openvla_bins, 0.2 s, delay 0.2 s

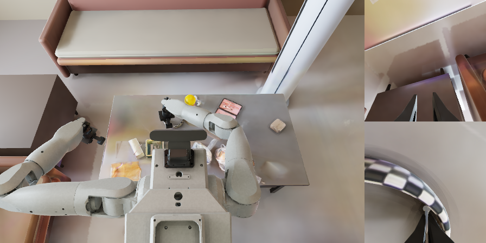R -113 -5 1582, -8 49 87, -98 14 -17, 3. L -559 112 1366, -14 44 89, -38 80 -46, 18. Camera 1382, -1 -50 -86

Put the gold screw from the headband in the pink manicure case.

172 122 120 130 138 141 0 128 128 128 128 128 128 50
